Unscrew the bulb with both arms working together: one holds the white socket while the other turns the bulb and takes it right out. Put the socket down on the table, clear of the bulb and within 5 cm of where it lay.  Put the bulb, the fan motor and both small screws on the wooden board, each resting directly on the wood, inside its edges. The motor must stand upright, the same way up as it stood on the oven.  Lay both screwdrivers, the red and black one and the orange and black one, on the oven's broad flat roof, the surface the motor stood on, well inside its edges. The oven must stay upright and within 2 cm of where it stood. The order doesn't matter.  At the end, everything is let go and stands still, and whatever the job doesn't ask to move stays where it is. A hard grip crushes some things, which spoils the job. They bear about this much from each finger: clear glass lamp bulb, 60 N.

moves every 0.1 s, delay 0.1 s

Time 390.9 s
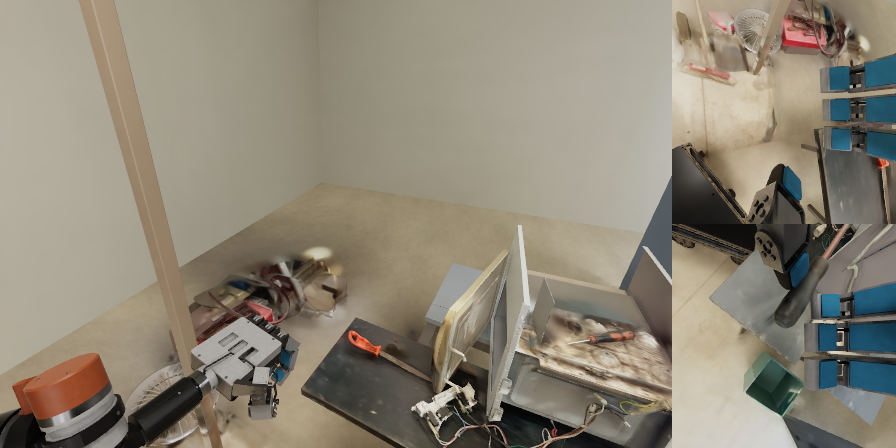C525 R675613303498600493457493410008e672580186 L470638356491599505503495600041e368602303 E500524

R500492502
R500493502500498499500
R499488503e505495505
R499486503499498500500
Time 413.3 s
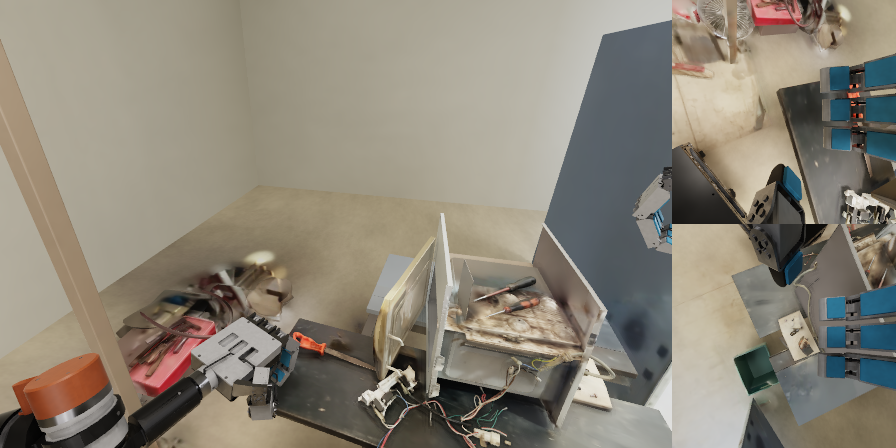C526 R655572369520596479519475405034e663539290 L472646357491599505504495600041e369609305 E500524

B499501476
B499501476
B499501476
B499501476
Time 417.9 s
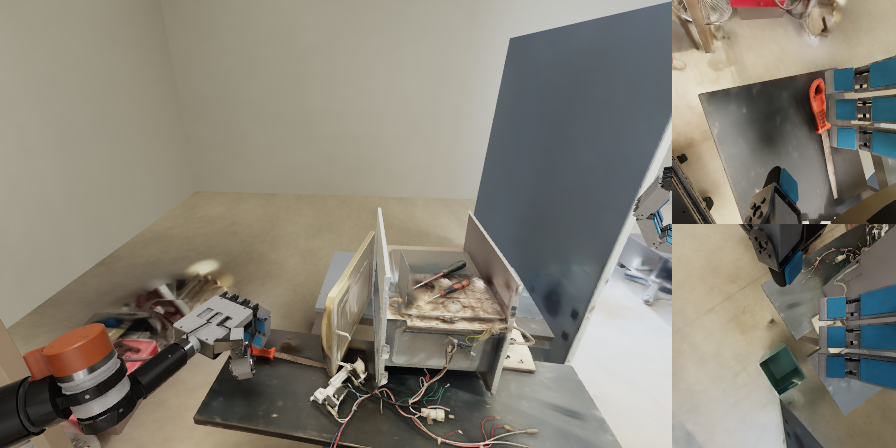C526 R651566366520596479519475405035e659533288 L450644379498600503489497599056e359600301 E500524

L495501507500498500507
L493502510500498499507
L492501511500498499500
L491502511
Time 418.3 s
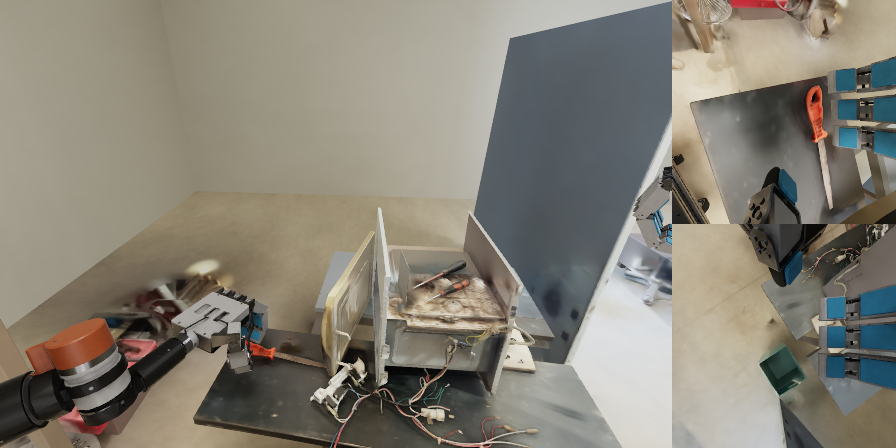C526 R651566366520596479519475405035e659533288 L448644382499600503488497599061e359600301 E500524

L492502511500498499500
L492501512e501505498
L492502511500498499500
L495501506
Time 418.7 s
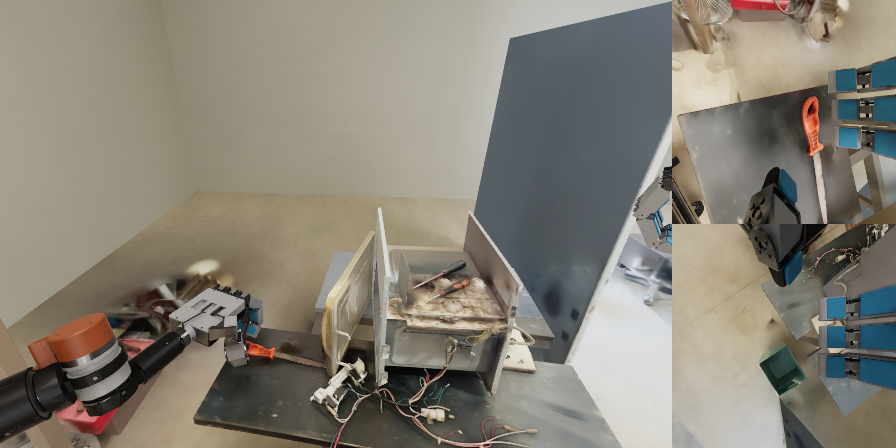C526 R651566366520596479519475405035e659533288 L444644388500600503484497599061e359601301 E500524

L496502507499499499506
L495503511499498499506
L494503512
L495503512500498499500
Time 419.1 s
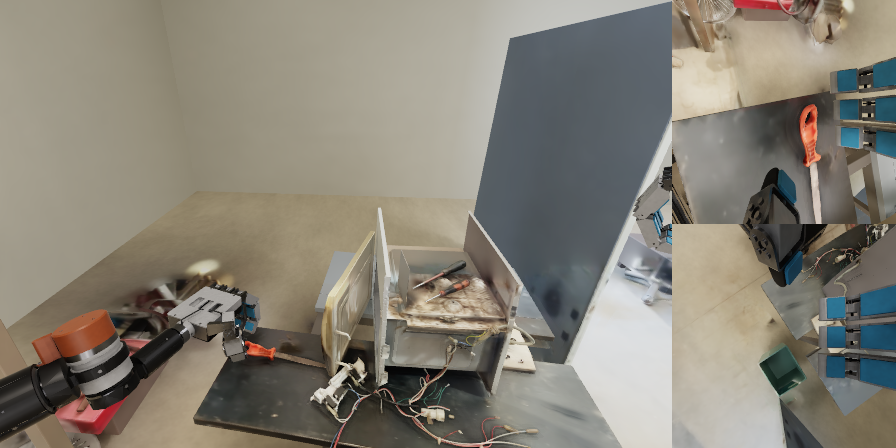C526 R651566366520596479519475405035e659533288 L442646391501600502482499598066e360601301 E500524

L495503512
L495503511500499499500
L495503511500498499500
L497502506
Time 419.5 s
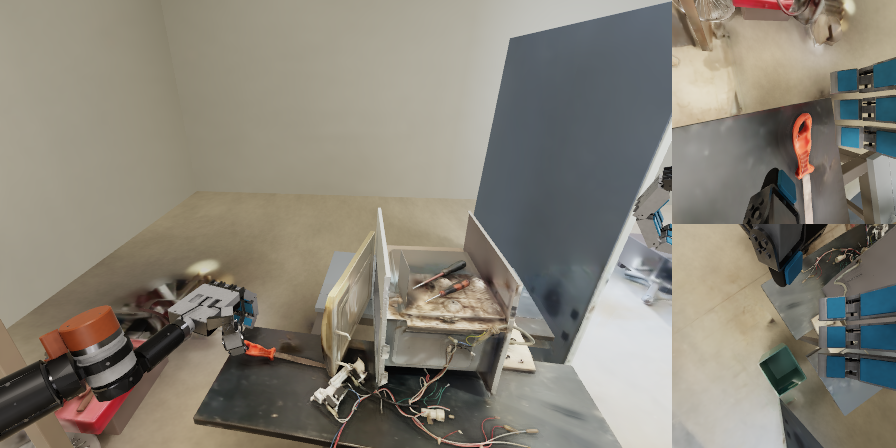C526 R651566366520596479519475405035e659533288 L440647397502600502480499598066e361602301 E500524

L500502505
L500503507
L500503507
L499503507500499500500
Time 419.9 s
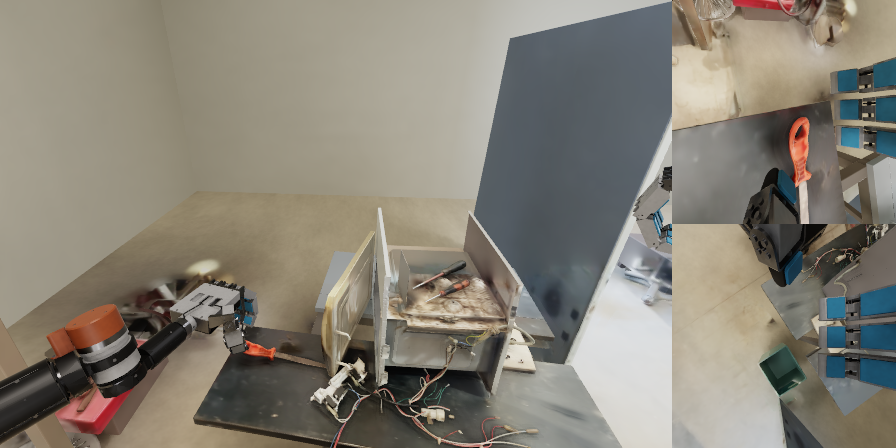C526 R651566366520596479519475405035e659533288 L439648399502600502479499598066e363602302 E500524

L499503506
L500503505
L500502505500499499500
L500502505
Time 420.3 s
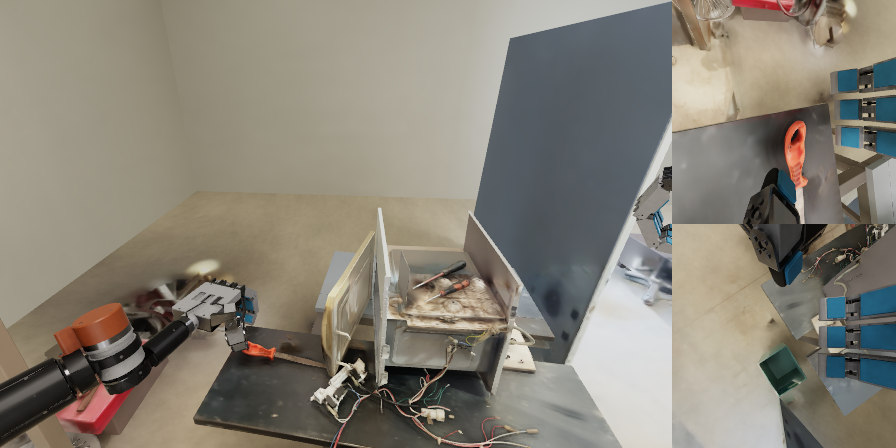C526 R651566366520596479519475405035e659533288 L439649402503600502478499597066e366603302 E500524

L500502504
L500502503
L500501503
L500501503
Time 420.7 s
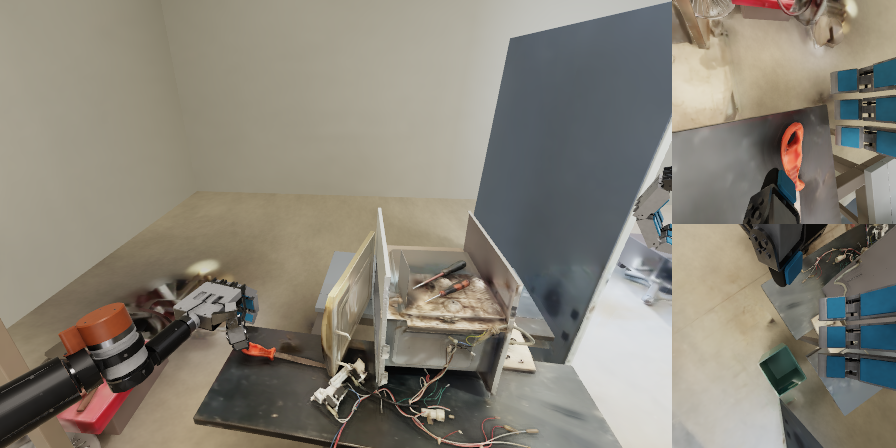C526 R651566366520596479519475405035e659533288 L439650404503600502477499597066e367604302 E500524

L500501503
L500501503
L500501502499499500500
L500501502
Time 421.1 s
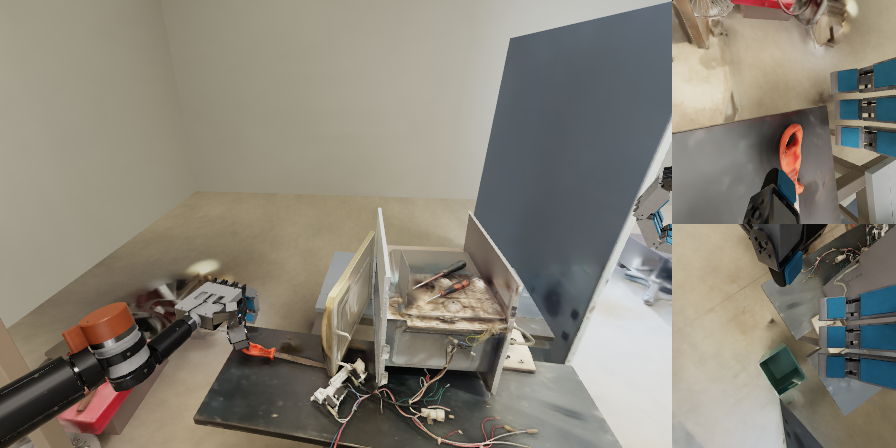C526 R651566366520596479519475405035e659533288 L439651405503600501477499597066e368604303 E500524

L500500502
L500500502
L500501502
L500501502
